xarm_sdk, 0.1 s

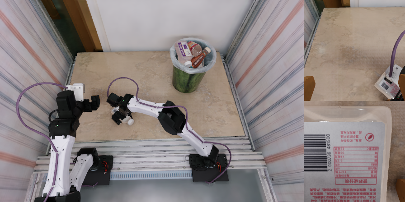R 280 164 14, 20 20 -96, 74 -67 2, 92. L 258 313 264, 82 3 -57, 4 -100 -1, 92. Camera -161 -1 969, 49 -1 -87, -2 -100 0
right.set_servo_cartesian([279.7, 163.5, 13.8, 179.1, -16.2, 48.3])
right.set_gripper_position(846)
left.set_servo_cartesian([257.6, 313.1, 264.0, -179.5, -55.6, 1.7])
left.set_gripper_position(844)

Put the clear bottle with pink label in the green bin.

right.set_servo_cartesian([289.8, 176.5, 4.7, 180.0, -18.7, 48.4])
right.set_gripper_position(462)
left.set_servo_cartesian([257.7, 313.2, 264.1, -179.5, -55.6, 1.8])
left.set_gripper_position(847)
